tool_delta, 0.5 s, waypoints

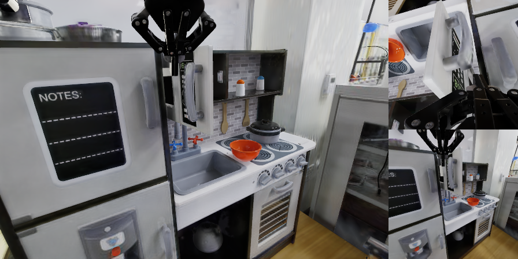R -36 2 352, -13 87 47, -97 -1 -26, 0. Camera 325, -1 32 95, 100 4 0

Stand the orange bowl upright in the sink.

R421382546492489484501
